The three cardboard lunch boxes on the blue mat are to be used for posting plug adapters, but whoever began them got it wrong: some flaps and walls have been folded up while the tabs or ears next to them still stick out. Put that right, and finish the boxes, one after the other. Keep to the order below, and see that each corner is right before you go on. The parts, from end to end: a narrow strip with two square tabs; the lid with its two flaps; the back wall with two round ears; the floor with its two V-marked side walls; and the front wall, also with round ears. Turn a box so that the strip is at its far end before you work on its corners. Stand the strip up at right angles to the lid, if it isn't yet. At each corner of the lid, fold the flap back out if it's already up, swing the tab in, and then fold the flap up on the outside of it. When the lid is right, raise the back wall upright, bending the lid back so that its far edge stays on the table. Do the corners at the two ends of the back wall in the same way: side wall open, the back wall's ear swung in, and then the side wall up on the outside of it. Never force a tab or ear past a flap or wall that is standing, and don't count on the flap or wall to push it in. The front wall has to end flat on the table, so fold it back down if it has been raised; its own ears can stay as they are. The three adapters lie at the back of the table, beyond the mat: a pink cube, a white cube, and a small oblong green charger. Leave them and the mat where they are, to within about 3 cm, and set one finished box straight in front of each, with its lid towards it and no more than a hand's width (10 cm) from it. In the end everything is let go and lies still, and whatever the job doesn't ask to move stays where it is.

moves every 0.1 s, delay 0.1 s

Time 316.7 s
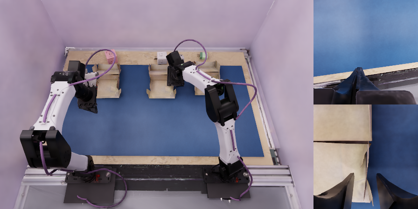C562 R519735407495587549600506499036 L428705351517597519598483499000

R501503497
R502503497
R501503497
R504496491497500499500 L500500500500500500540
R506489485495500498500 L500500500500500500540
R506474483496500498500 L500500500500500500540
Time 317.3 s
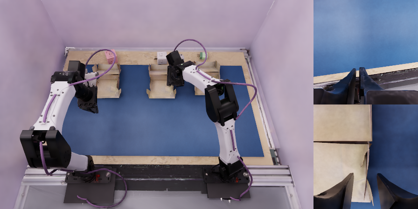C562 R519735407496588548600505499036 L428705351517597519598483499022

R503458484 L500500500500500500540
R502446486500500500500 L500500500500500500540
R500441486 L500500500500500500532
R506444480499498501500 L500500500500500500511
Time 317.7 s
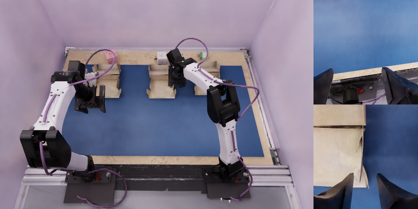C562 R521728403498590544600503499036 L428705351517597519598483499080

R512451474495497500500 L500500500500500500505
R527455462492496500500
R539457452490496501500
R551463440489496502540
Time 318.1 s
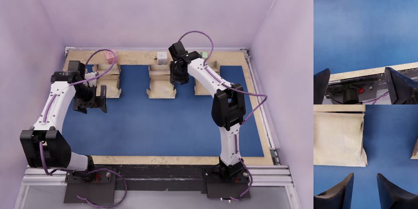C562 R522716398497591542600504500036 L428705351517597519598483499088

R559471434487496502540
R560485430486495502540
R557495429485494503514
R555503429485493505509
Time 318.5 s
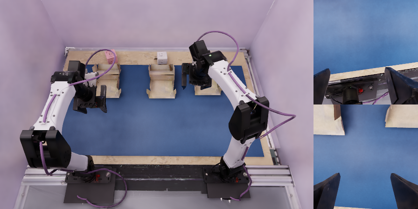C562 R540703380494594535600506500084 L428705351517597519598483499088

R554504430486494506500
R550506436489495507500
R545509441491497507500
R533512453492497506500
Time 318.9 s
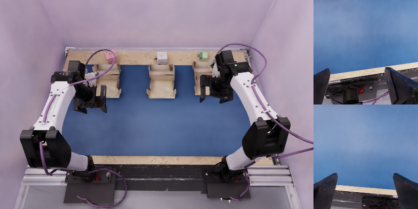C562 R559703362490596526599511498088 L428705351517597519598483499088

R523513462492498506500
R509511476494496505500
R502509483495496504500
R497507488496496503500
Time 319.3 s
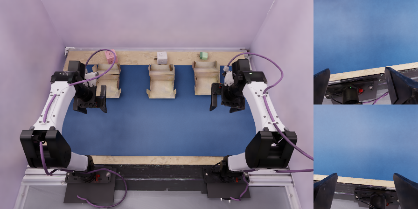C562 R567705353487597522599514496088 L428705351517597519598483499088

R497505489497497503500
R497505489497498503500
R497505490496498503500
R498504492497499502500
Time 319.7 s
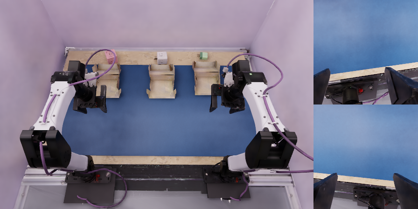C562 R567705352486597521599515498088 L428705351517597519598483499088

R499503495
R500503497
R501501498
hold
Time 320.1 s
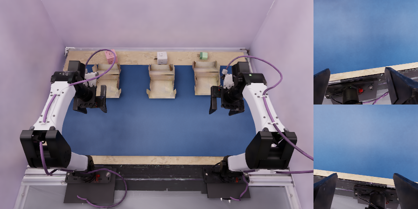C562 R566706350484597519599516499088 L428705351517597519598483499088

hold
hold
hold
hold
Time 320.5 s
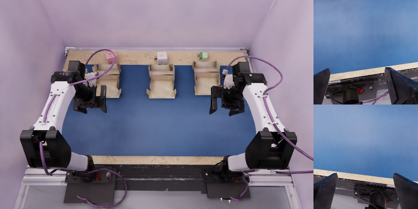C562 R566706350484597518599516499088 L428705351517597519598483499088

hold
hold
hold
hold
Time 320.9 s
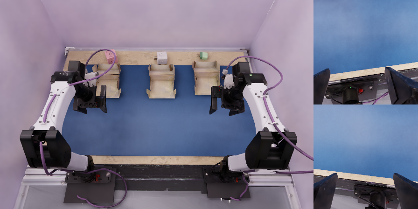C562 R566706350484597518599516499088 L428705351517597519598483499088

hold
hold
hold
hold
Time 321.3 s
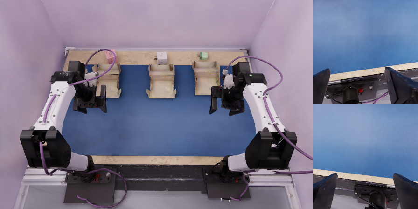C562 R566706350484597518599516499088 L428705351517597519598483499088

hold
hold
hold
hold
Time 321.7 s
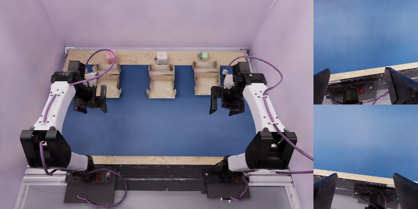C562 R566706350484597518599516499088 L428705351517597519598483499088

done
